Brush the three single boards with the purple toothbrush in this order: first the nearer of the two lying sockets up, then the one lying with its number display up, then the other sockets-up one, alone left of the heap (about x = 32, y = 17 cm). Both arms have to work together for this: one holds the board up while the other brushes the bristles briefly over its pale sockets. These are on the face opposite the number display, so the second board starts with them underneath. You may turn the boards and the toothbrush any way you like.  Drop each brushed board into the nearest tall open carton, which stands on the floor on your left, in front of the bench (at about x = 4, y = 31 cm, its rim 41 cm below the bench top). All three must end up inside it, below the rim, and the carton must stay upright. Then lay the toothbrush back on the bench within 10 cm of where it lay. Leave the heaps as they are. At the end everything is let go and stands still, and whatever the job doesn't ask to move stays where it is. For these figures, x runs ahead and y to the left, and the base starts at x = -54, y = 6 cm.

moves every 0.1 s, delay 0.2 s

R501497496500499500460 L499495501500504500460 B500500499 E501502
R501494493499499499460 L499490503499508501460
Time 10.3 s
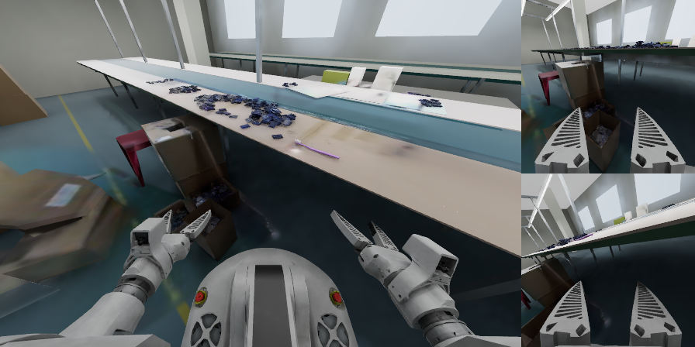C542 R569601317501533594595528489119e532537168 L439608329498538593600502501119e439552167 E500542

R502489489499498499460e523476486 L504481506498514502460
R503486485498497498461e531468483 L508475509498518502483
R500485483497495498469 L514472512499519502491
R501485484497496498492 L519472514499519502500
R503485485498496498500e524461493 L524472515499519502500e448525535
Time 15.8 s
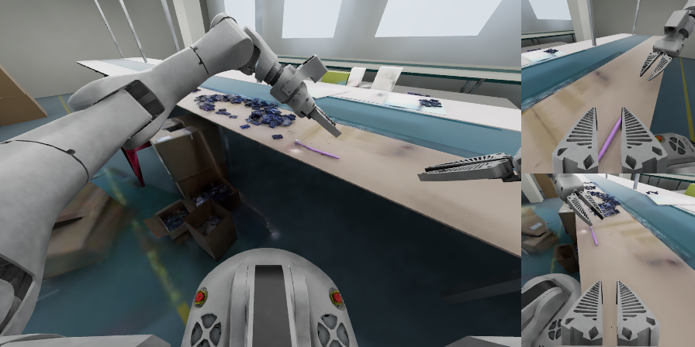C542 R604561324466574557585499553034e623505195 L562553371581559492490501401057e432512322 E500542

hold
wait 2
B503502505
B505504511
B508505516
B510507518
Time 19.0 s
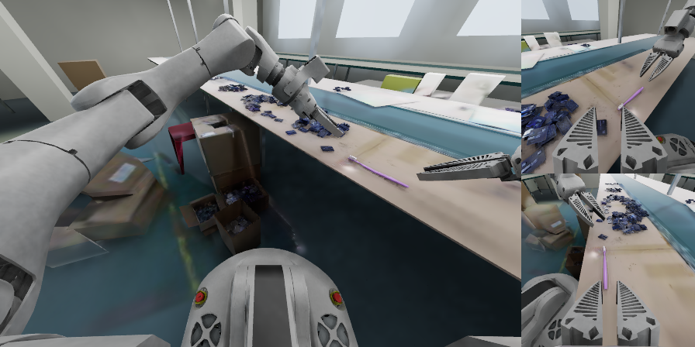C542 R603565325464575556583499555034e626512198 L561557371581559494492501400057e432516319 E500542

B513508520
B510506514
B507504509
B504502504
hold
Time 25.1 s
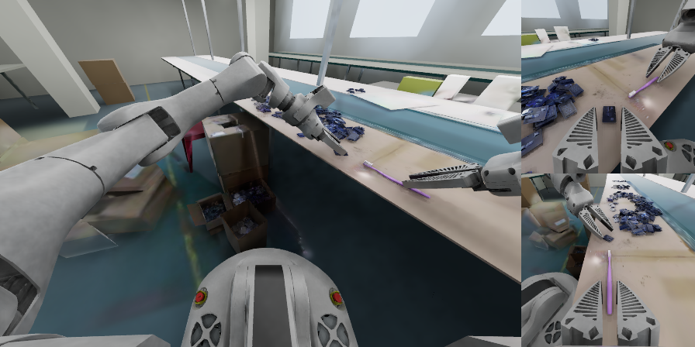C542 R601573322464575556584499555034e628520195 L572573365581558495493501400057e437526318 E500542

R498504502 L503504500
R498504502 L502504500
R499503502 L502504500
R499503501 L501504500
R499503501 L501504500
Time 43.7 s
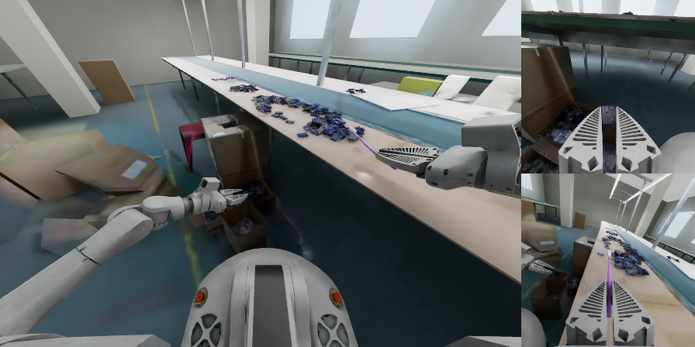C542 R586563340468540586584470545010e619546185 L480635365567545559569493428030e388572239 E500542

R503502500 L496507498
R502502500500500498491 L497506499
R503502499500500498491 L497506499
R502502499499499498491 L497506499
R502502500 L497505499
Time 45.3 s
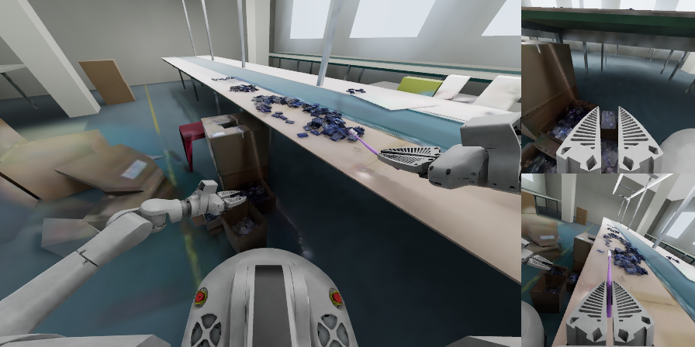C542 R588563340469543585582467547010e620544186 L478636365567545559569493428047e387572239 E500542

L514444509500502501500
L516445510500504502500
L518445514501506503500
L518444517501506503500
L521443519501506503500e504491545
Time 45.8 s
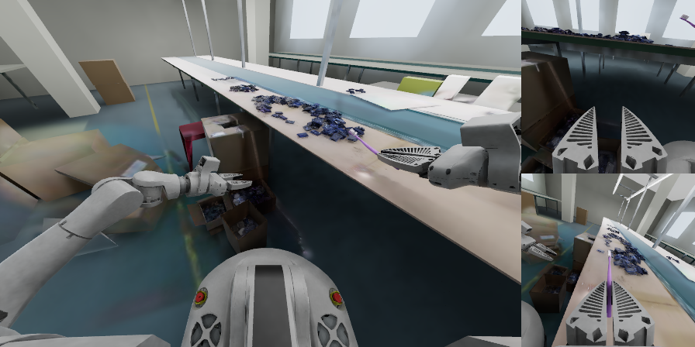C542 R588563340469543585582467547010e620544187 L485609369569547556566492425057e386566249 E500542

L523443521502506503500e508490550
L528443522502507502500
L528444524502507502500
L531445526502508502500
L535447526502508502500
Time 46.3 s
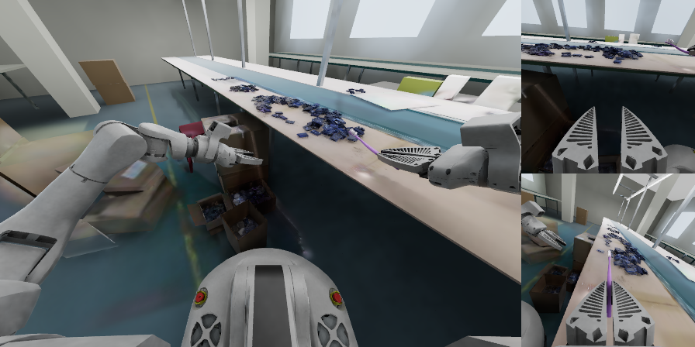C542 R588563340469543585582467547010e620544187 L497589376572550548558495418057e389560270 E500542

L532454527502507503500
L531461524502507502500e519462542
L529469521502506502500e518463534
L527471521502506501500
L529477520502506501500
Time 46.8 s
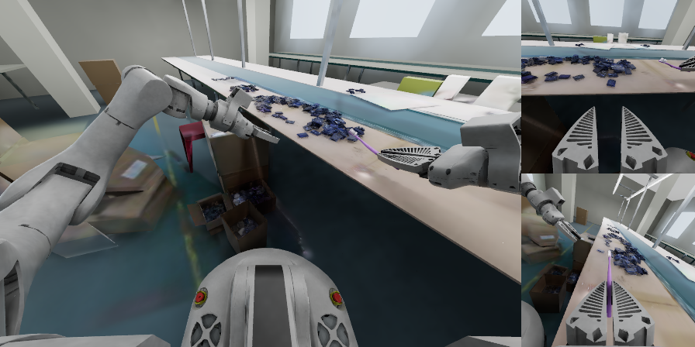C542 R588563340469543585582467547010e620544187 L513572386576553537546497411057e399546295 E500542

L531481519502506501500
L533487517501507502500
L532490517501507502500
L521490511501505500500
L518495508501504500500
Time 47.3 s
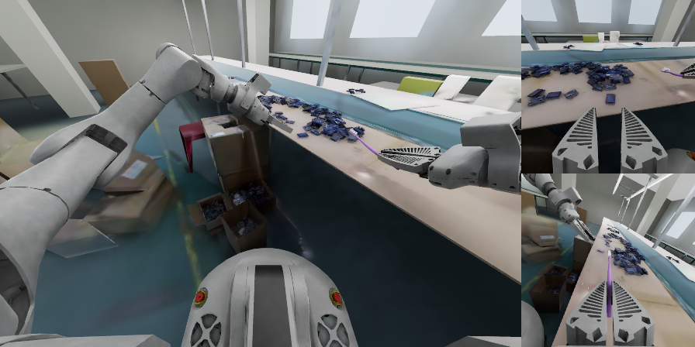C542 R588563340469543585582467547010e620544187 L528567395578556529536499407057e411534307 E500542

L517503508501504501500
L519503507501505501500
L514500506500503501500
L511501505
L509503503501501500500
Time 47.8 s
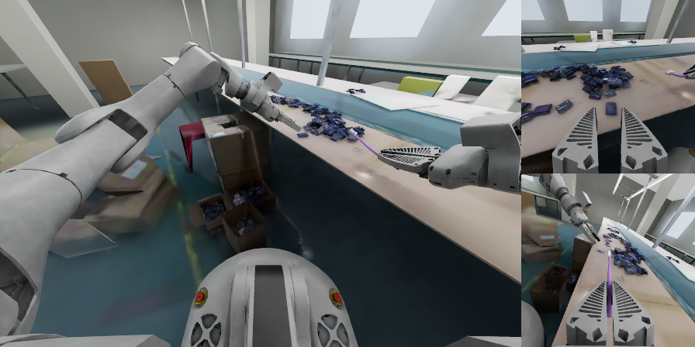C542 R588563340469543585582467547010e620544187 L537567399579557523528500404057e420528313 E500542

L507504502
L505504502
L505504501
L505504501499501500500
L504504502
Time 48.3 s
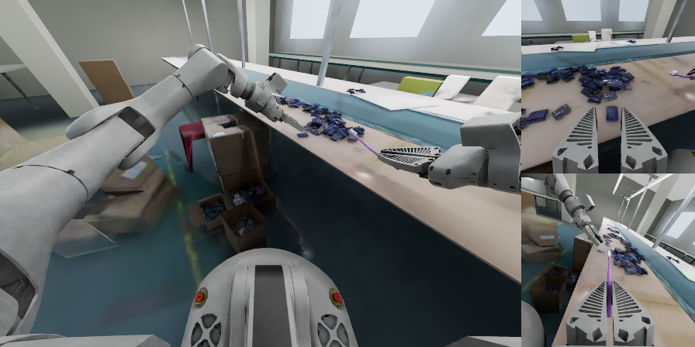C542 R588563340469543585582467547010e620544187 L541568400579557523527501404057e424527315 E500542

L504502502
L504501501
L502501501
hold
hold
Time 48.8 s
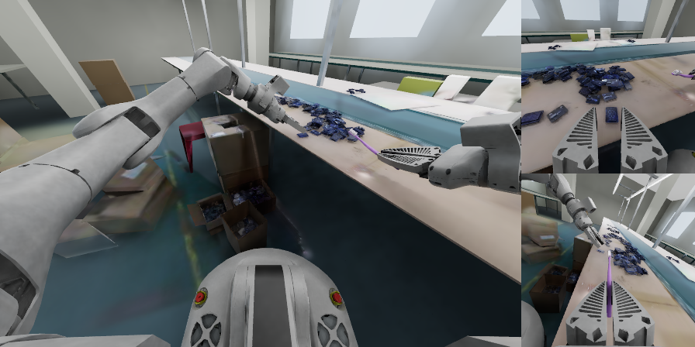C542 R588563340469543585582467547010e620544187 L542570401579557521526500403057e426527315 E500542

hold
L502505497501500501500
L504509494
L503510493501499501500
L502510497
L503508498
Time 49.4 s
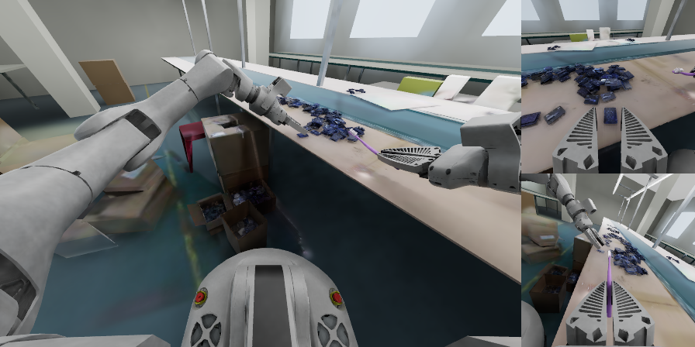C542 R588563340469543585582467547010e620544187 L544572400579558523526502403057e426529315 E500542

L503507500
L503506500
L503506500
L503505500
L502504501
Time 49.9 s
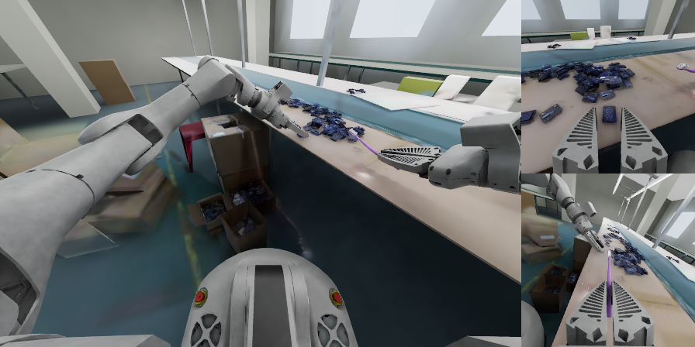C542 R588563340469543585582467547010e620544187 L545575399578558523527502404057e426531315 E500542

L501503501
L500504500
L500504500
L500503500
hold
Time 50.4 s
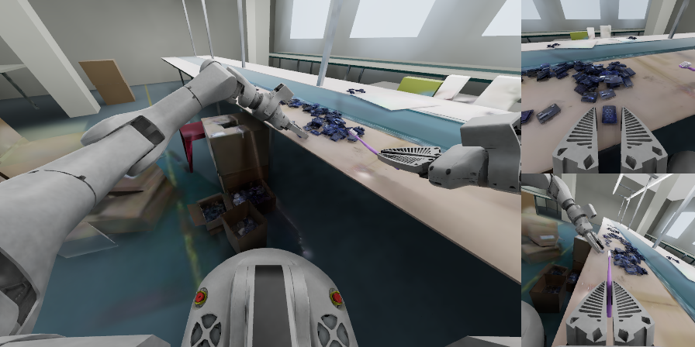C542 R588563340469543585582467547010e620544187 L546576400578558523527502404057e427531315 E500542

hold
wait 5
L500502500499500500467
L500502500499500500467
L499502501500500500484
L498501501500500500494
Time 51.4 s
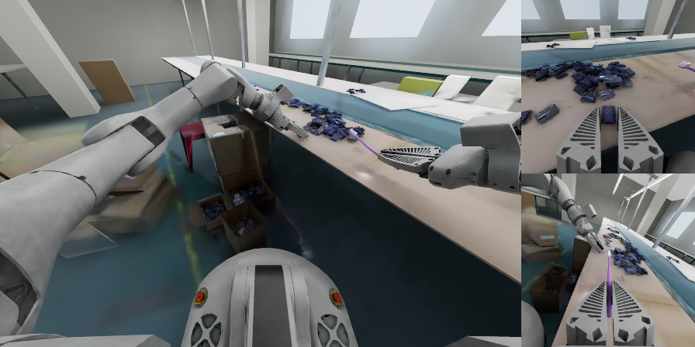C542 R588563340469543585582467547010e620544187 L546576399579558523526502404035e427532315 E500542

L498501501500500500494
L499501501500500500494
L500491499500500500504
L500480498
L505469492504504500500
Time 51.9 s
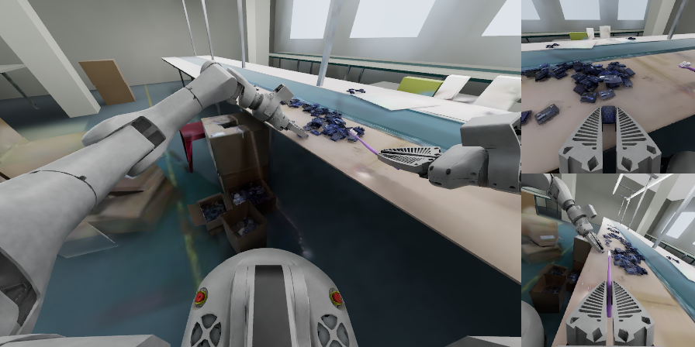C542 R588563340469543585582467547010e620544187 L546576400579558523526502404030e427531315 E500542

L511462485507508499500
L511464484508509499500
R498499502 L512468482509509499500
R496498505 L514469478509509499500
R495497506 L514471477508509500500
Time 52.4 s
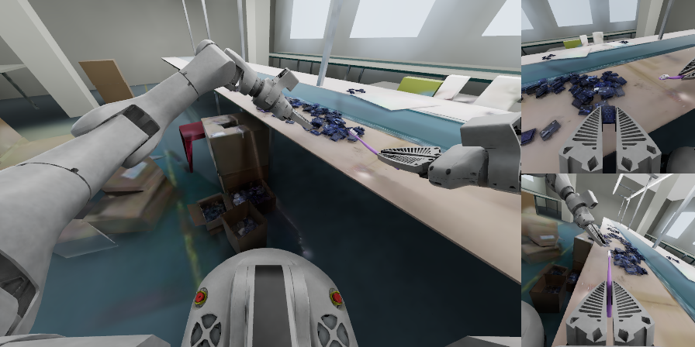C542 R588563340469543585582467547010e620544187 L549563395580556520518510402030e426526315 E500542

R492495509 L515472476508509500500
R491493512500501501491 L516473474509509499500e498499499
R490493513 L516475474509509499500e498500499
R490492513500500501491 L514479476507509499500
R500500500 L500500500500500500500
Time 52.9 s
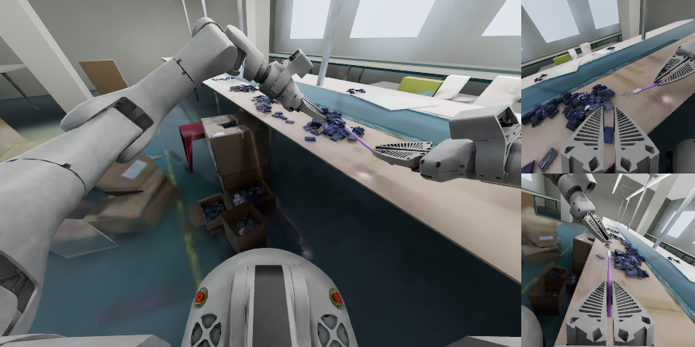C542 R585562344470543585582467546010e624543192 L556551384583553516504524403023e425524315 E500542

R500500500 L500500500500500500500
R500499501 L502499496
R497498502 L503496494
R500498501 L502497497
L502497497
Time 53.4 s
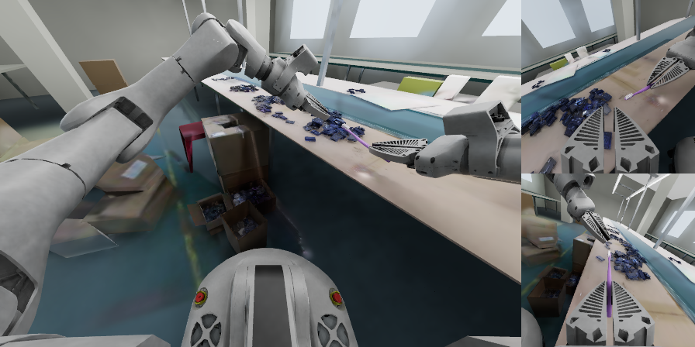C542 R583561346469543585582468547010e626543195 L557549381584553515501527404023e424523315 E500542

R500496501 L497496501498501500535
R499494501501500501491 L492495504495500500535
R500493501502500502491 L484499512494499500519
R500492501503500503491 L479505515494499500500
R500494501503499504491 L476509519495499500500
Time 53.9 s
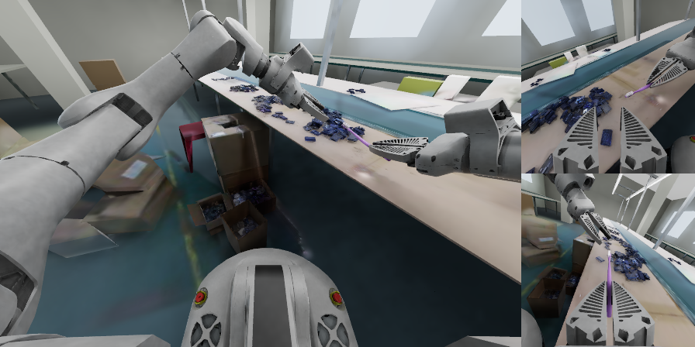C542 R583560346469543585583468546010e626543195 L554549383583554513500523403055e425522315 E500542

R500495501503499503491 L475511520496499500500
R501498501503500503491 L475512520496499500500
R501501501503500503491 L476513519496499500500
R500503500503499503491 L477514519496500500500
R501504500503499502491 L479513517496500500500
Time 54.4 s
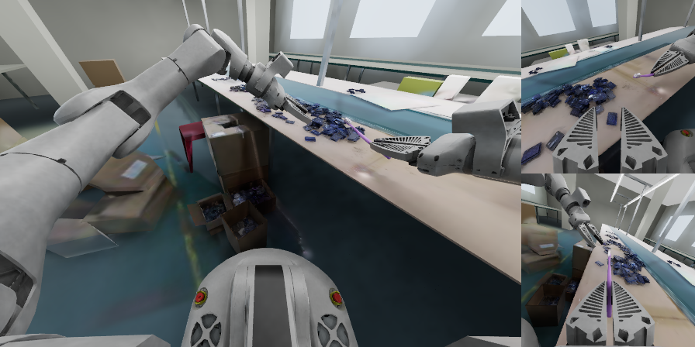C542 R583559347466536587584470546010e623546192 L541556393583556509502513401057e425520315 E500542

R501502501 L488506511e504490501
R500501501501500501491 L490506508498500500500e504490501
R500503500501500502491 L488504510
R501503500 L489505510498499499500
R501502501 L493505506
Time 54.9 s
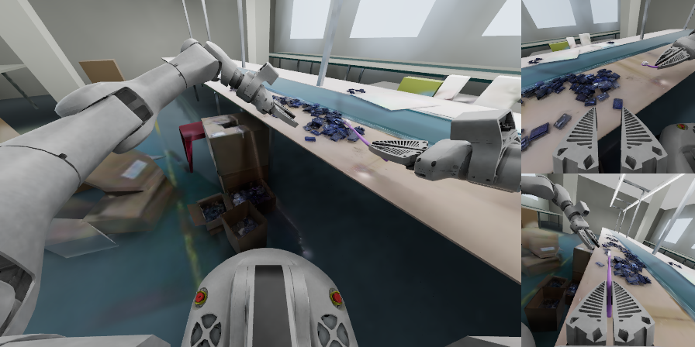C542 R583560347464533587584471546010e622548190 L534562398582557507502508400057e428518316 E500542

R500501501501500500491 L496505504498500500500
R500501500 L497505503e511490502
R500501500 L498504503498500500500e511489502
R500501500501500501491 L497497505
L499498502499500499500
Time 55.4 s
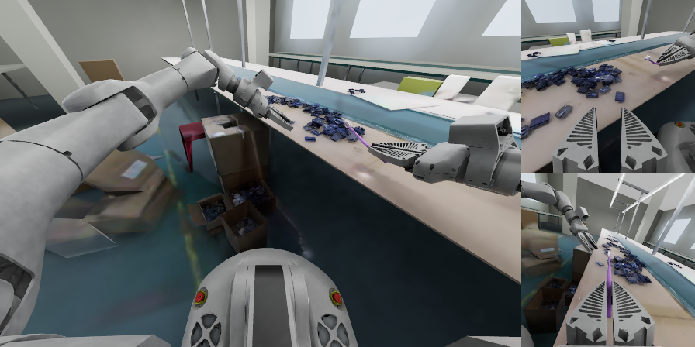C542 R584561347464532588585472545010e621549189 L530567401582557505503504400057e432516317 E500542

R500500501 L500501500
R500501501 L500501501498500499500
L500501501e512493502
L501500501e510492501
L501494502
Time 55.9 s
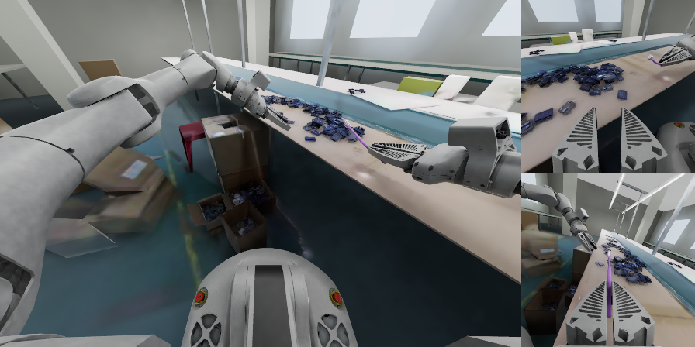C542 R584562347464532588585472545010e620549189 L528569402582557504504501400057e434515317 E500542

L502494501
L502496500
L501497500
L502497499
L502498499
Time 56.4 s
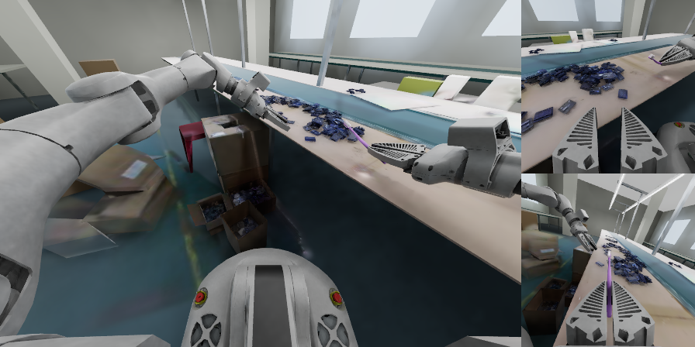C542 R583562347464531588585472545010e620550189 L528568403582557504504502400057e436513317 E500542

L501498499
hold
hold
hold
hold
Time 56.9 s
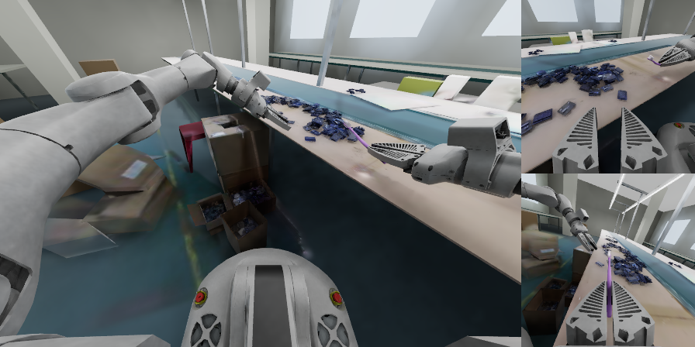C542 R583562347464531588585472545010e620550189 L529568402582557504504502400057e436513317 E500542

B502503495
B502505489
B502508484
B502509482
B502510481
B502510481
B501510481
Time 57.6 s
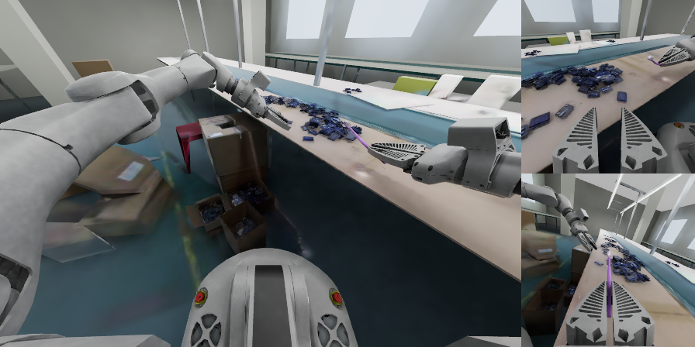C543 R583563348463531587584472546010e621551190 L528569403582557505505502400057e436514317 E500542

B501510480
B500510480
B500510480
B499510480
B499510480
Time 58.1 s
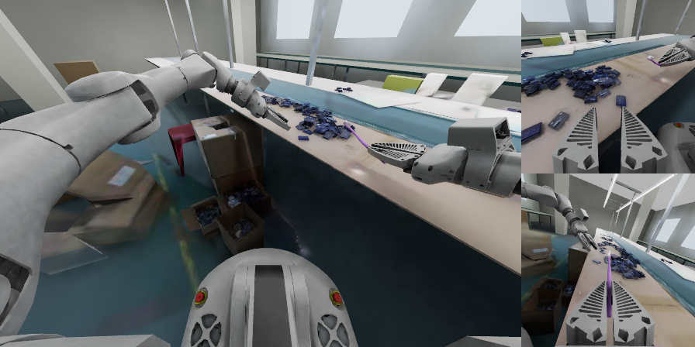C542 R585560349464531588585472545010e621547191 L530565405582557504503502400057e437510320 E500542

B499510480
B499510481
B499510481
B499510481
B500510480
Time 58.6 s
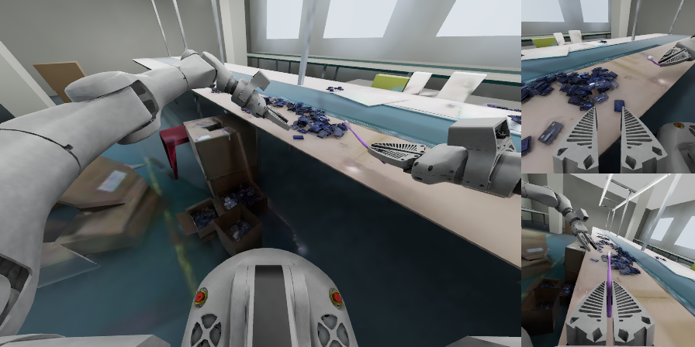C542 R584566345463531588585472545010e621554187 L529572400582557504504502400057e436517315 E500542

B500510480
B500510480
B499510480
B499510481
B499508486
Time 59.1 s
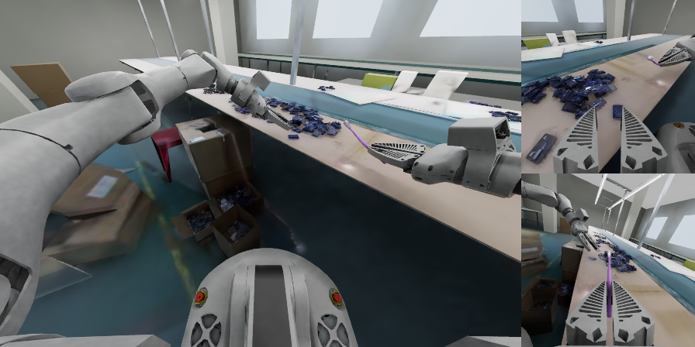C543 R582564345464531588585472545010e619551187 L527569400582557504504502400057e434514315 E500542

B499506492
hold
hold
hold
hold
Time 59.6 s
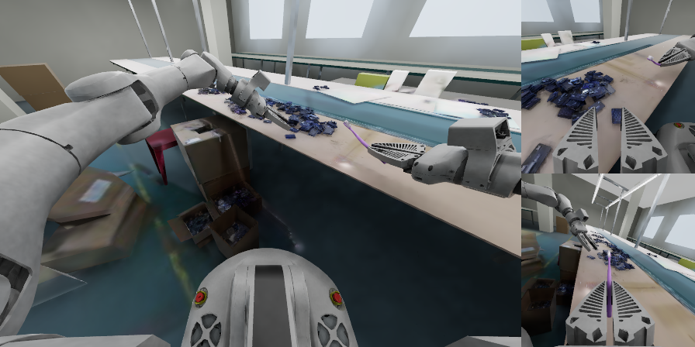C542 R580561345464531588585472545010e617548187 L525566401582557504503502400057e432512316 E500542

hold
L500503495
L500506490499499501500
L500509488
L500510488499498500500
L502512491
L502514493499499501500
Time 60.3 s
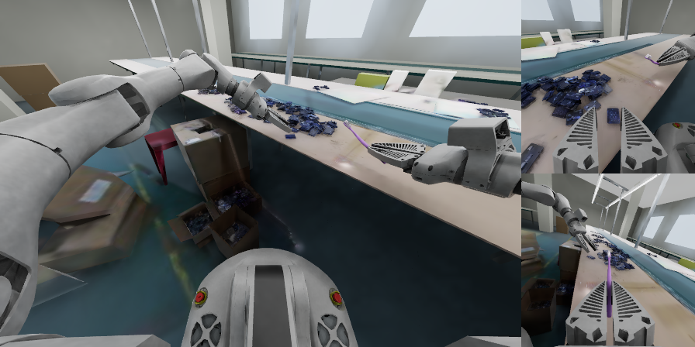C542 R580561345464531588585472545010e617548187 L526568397582557504504501400057e427513315 E500542

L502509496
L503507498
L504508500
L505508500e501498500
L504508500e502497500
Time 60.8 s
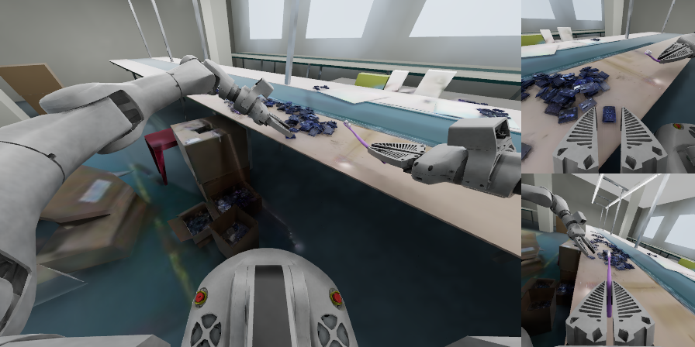C542 R580561345464531588585472545010e617548187 L527572395582558505506501400057e423515314 E500542

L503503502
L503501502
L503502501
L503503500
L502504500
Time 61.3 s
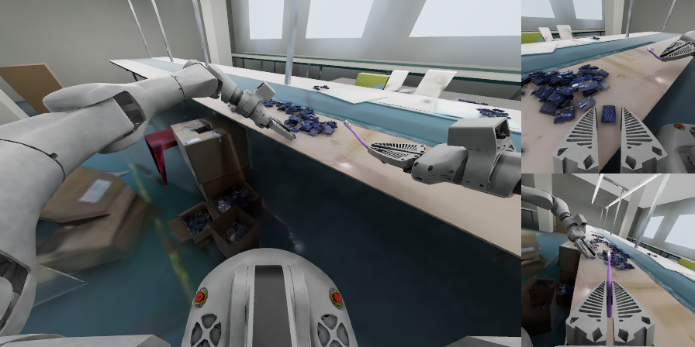C542 R580561345464531588585472545010e617548187 L529574395581558505506500400057e424515314 E500542

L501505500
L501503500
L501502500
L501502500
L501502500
